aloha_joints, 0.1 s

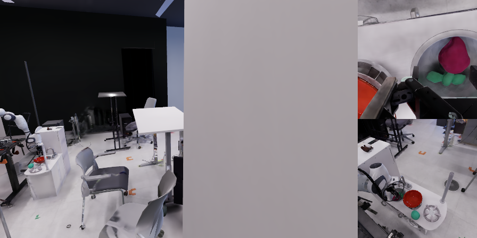R joints 24 78 -6 -90 2 168 24, 543 170 58, 1 -8 -100, 4 100 -8, 71. Camera 1980 -2633 1281, 22 94 -26, 97 -23 0
[0.425, 1.365, -0.098, -1.577, 0.027, 2.931, 0.418, 0.81]

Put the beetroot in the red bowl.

[0.386, 1.414, -0.058, -1.507, 0.039, 2.953, 0.409, 0.80]
